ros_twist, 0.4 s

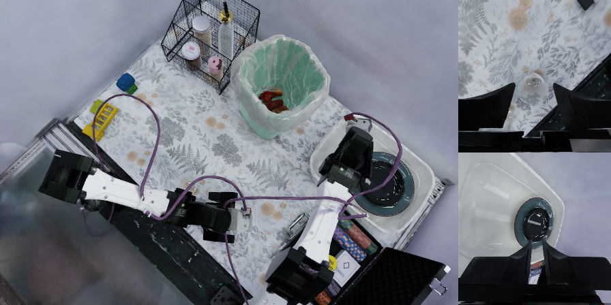R 573 -296 145, 68 -37 -64, 24 -70 67, 23. L 188 -71 63, 34 -46 -82, -81 -59 0, 86. Camera 188 -95 963, 18 16 -97, 66 -75 0

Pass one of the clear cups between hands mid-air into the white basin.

right_twist: {linear: {x: -0.058, y: 0.030, z: 0.020}, angular: {x: 0.71, y: 0.04, z: -0.08}}
right_gripper: {position: 0.032}
left_twist: {linear: {x: -0.003, y: -0.002, z: 0.002}, angular: {x: -0.01, y: 0.00, z: -0.02}}
left_gripper: {position: 0.048}
